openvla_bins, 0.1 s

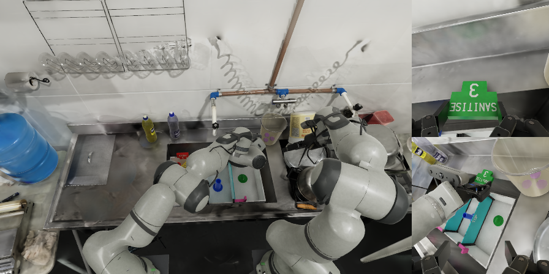R 406 61 1224, -61 30 73, 75 -10 66, 80. L 206 35 1449, -9 -24 97, 99 9 11, 72. Camera 1250, 0 -56 -83

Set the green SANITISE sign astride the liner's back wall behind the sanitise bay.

128 128 128 128 128 128 233 132 137 123 123 126 141 92
